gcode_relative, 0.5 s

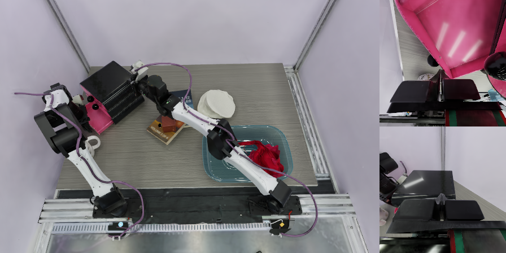R 499 282 200, 64 76 5, 77 -64 -1, 0. L 349 485 43, 14 -9 -99, 39 -91 14, 0. Camera -182 17 951, 51 0 -86, -1 -100 -1

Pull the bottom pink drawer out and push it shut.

T1 G91 G1 X-0.3 Y0.2 Z0.1 A0.1 B0.2 C0.0 S0.0
T2 G91 G1 X18.6 Y-17.9 Z3.1 A-5.3 B-11.3 C6.6 S0.0
